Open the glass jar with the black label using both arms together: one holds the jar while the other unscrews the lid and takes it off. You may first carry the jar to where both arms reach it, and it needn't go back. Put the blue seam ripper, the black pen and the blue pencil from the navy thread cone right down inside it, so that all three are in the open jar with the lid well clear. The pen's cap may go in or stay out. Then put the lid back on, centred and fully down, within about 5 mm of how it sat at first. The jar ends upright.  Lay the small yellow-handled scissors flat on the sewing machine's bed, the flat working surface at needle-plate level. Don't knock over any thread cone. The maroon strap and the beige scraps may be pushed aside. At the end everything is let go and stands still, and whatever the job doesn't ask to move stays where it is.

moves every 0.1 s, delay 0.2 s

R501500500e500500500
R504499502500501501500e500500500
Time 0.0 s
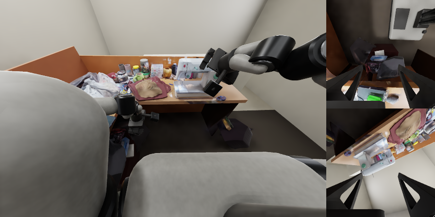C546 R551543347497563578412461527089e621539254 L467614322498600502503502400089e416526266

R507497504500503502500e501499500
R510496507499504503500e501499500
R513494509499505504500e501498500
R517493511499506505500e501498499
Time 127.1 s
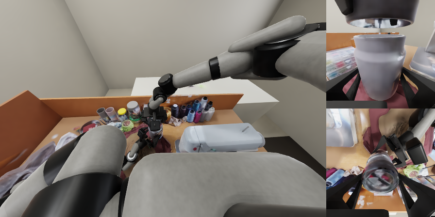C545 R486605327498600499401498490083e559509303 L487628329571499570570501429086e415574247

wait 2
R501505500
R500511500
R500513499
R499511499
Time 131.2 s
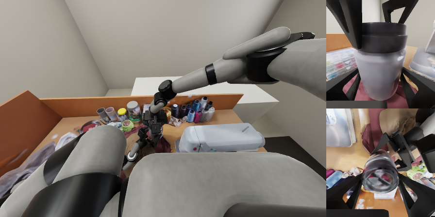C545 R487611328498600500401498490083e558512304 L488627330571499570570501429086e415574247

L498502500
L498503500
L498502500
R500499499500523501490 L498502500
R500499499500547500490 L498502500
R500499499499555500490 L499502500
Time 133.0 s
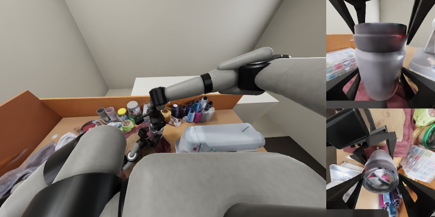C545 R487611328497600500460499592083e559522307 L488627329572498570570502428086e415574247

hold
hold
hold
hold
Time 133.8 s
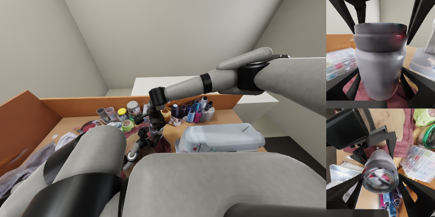C545 R487611328498600500460499592083e559522307 L488627329571498570570501429087e415574247

hold
hold
hold
L490497488
L480495478
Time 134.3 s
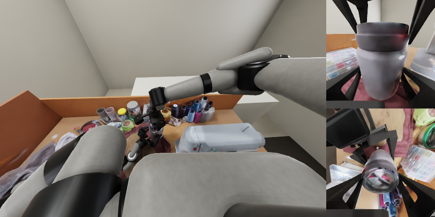C545 R487611328498600500460499592083e559522307 L487627330570498571571501430089e415573247

L473494473
L482497481
R500499502 L483496483498503501500
R499498502 L477494482498505503500
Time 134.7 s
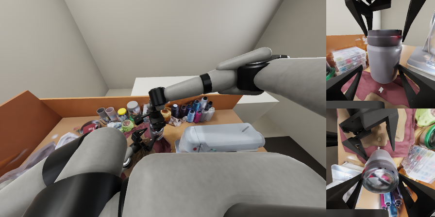C545 R487611327498600498460501592083e559522307 L479626323570499571571503430090e411567246

R499498502 L480496483498506504500
R499498503 L482498491496510506500
R499498502 L479498497494514509500
R505502505 L472496502495515513500
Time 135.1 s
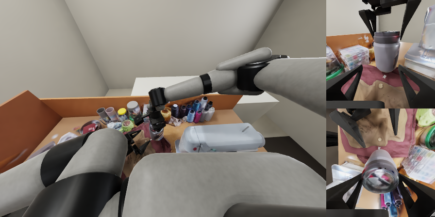C545 R487611327498600498460501592083e559522307 L470624318574504567567504426090e407558248

R510505507 L472496503495515514500
R514508509501500499490 L473499502494516513500
R514508509 L471499503494516513500
R513507508 L472498504494515513500
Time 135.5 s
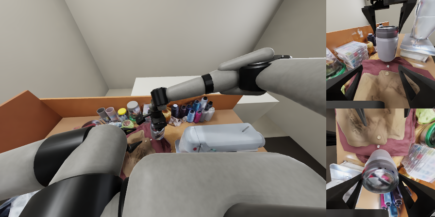C545 R490613328498600499461500592083e561522306 L459624320584521550549508413090e405546252

R513506510501500499490 L473498503494515513500
R515506510 L473498501494515512500
R514505509 L472499500493514512500
R515504508 L473501498493514513500
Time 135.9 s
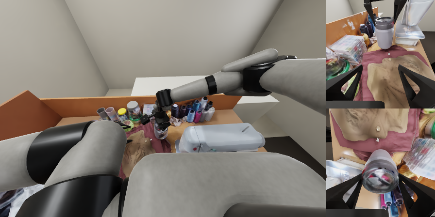C545 R495616331500600500461500592083e563522306 L447623322587541529528509404090e404539255

R516504509 L473502498494515513500
R516504509 L474503496494516512500
R516503509 L475504494494515512500
R516502509 L478506492498515511500
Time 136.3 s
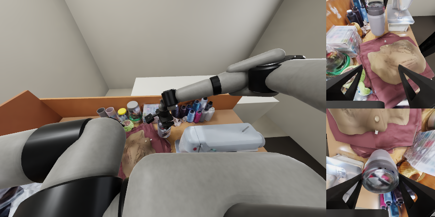C545 R500617334499600500461500592083e567522305 L434623323581559508507504400090e404536256

R516502509 L478506493503516511500
R517502510 L480506491505517510500
R516502510 L481506490504517510500
R515504509501499499490 L480508488503517510500
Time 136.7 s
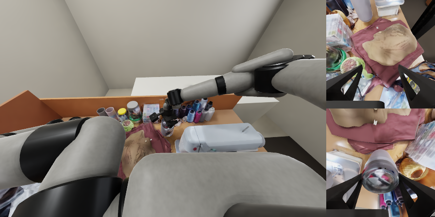C545 R506619337499600500461500592083e570522304 L423625322569572493485505401090e404539257

R515505509 L480509488504517510500
R512510507 L480510487504516510500
R509513505 L480510486504516510500
R504516501 L479511484504516511500
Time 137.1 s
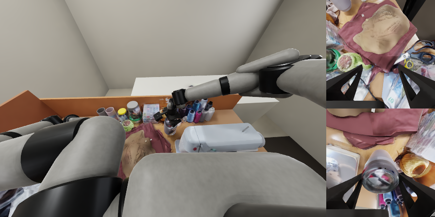C545 R511621341500600501460499592083e572522303 L414627319554583486462509408090e404542258

R500516500 L480511485504516510500
R499512501 L480511485503517510500
R496507500 L479510486504516511500
R497504500 L482511486504515510500
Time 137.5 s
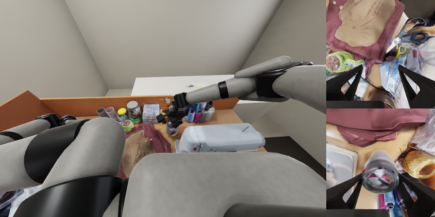C545 R514627342501600500462500592083e573525303 L405630315539591482444508418090e404544258

R498503501 L484510483502515509500
R498502501 L489508487500511506500
R497501501 L495510488499507503500
R497501500 L498512491500505502500e500501499
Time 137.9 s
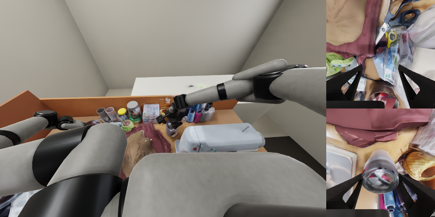C545 R514629342500600500462500592083e573527304 L395633312519597484426504432090e404543256

R497501500 L500513490499504502500e500501500
R498501500 L500510492499503502500
R498501501 L500506496
R498501501 L499507495499503501500
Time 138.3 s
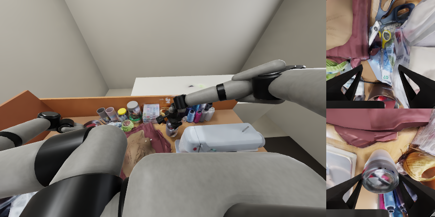C545 R514629341500600500461500592083e572527304 L394637310515597483422502437090e404544256

L499508494499503501500
L501508494499503501500
L501506494
L502504495
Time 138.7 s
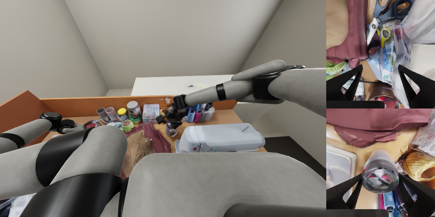C545 R513629342500600500461500592083e572527304 L392639310513598484421501439090e404546255

L502503496
L502502497
L501502496
L502502496
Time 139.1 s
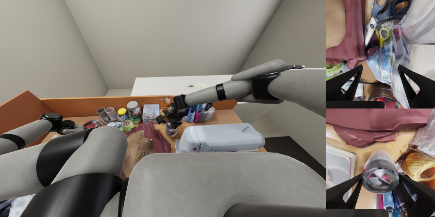C545 R513629342500600501461500592083e572527304 L392640309513598484420500440090e404546255

L501502496
L501502496
L501501497
L501501498
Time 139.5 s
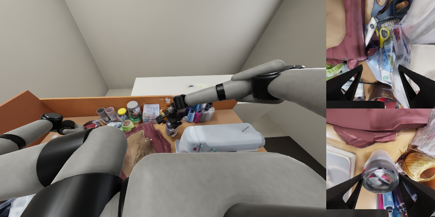C545 R513629342500600501460499592083e572527304 L392640309512598484420500440090e404546255

L501501497
L500500498
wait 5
L501508497500500500460
L502515495500500500460
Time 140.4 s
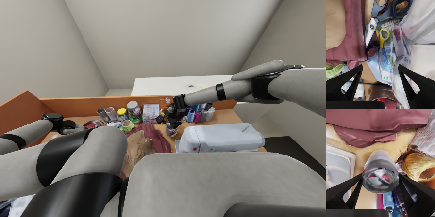C545 R513629342500600501460499592083e572527304 L393640309512598484420500440090e404547255

L504519496501499499460
L504518498501499500475
L503514501502499500491
L502510504
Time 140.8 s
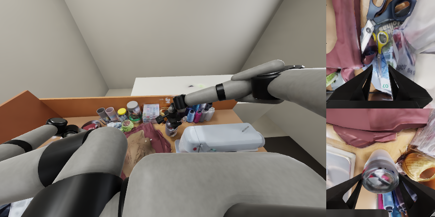C545 R513629342500600501460499592083e572527304 L394647305512597481419499441035e405551254

L500507504
L499505506
L498505507
L499505508
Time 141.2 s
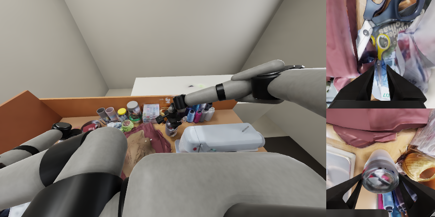C545 R513629342500600501460499592083e572527304 L395653303512597481419498441029e406556252

L499503507
L499502506
L499503504
L499502504e501499504
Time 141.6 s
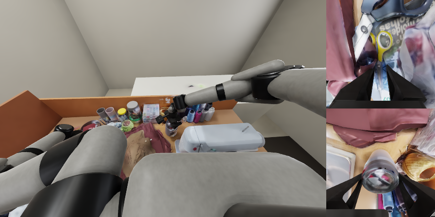C545 R513629342500600501460499592083e572527304 L395656304512598482420499441029e407560253

L499501504e500497504
L498501504
L498500503
L498499503
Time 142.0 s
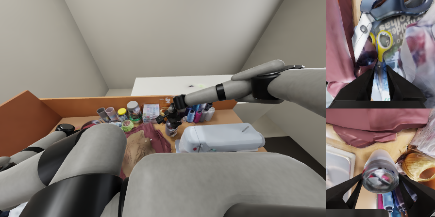C545 R513629342500600501460499592083e572527304 L395657304512598482419499442029e407560254

L498498504
L499498503
L499498503
L498498503
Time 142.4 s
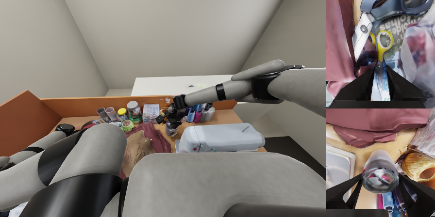C545 R513629342500600501460499592083e572527304 L395657304512598482419500441029e407560254

L498498503
L499498503
L500500500500500500500
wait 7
R500500499500500500514 L500500500500500500471
R500500499500500500507 L500500500500500500470
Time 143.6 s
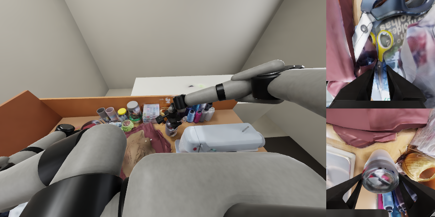C545 R513629342500600501460499592083e572527304 L395657304512598483419499441029e407560253

R500500499500501500506 L503500502501500499483
R501499498 L502499501500500500486
R501499498 L501499501500500500486
R501499498 L501500501500500500486
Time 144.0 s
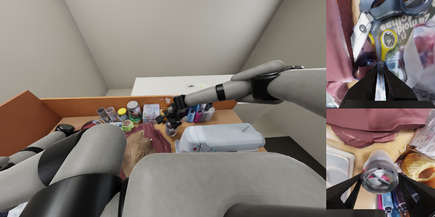C545 R513630343500600502460498592088e572528304 L395657304512598482419499441015e407560254

R501499498 L501500501
R505496500 L494497507
R508493502 L486495511
R511480505 L480485514
R500500500 L500500500500500500490
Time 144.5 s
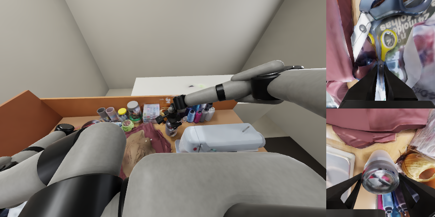C545 R513630342500600501460499592088e572527304 L395657305514597482419500441015e408561255

R500500500 L500500500
R499501496 L502500497
R501495501 L496497498
R503497503 L497496500
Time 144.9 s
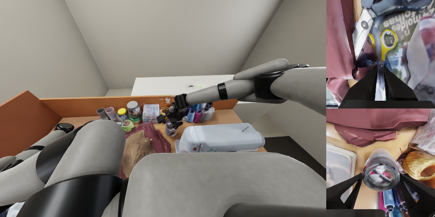C545 R514628342500600500461500592088e573526303 L394657305514597482419501441015e409562256

R502498502 L498497501
R502498502 L499497501
R502498502 L499497501
R501498501 L499497501
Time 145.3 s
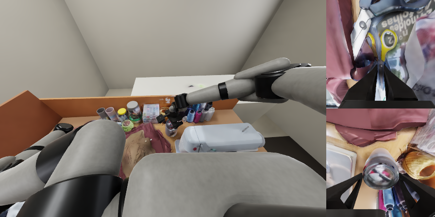C545 R514628342500600500460499592088e573526303 L394657305514597482419501441015e409562256

L499497501
L499497501
hold
hold
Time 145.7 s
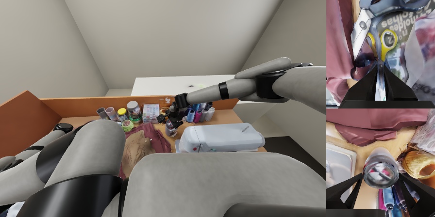C545 R515628342500600501461499592088e573526303 L394657305515597482419501441015e409562256

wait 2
L499497504
L498495507
L497495507
L497497506
L496499504e503496514
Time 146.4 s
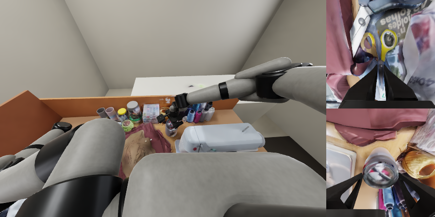C545 R515628342500600501461499592088e573526303 L392655306514597482419501441015e409562258

L497499506e503494516
L497497507
L496497507
L498499505
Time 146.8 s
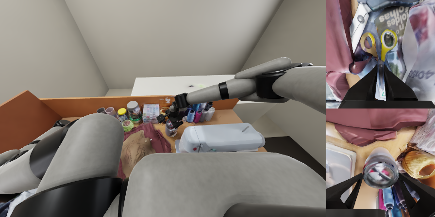C545 R515628342500600501461499592088e573526303 L390655308514597481419500441015e410561262

L499500504
L498499506e504495514
L497498506e503493514
L498497507
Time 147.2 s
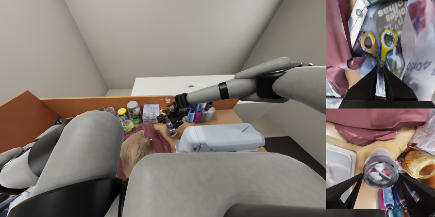C545 R515628342500600501461499592088e573526303 L389654309514597481419500441015e411562264

L499498505
L501500502
hold
hold
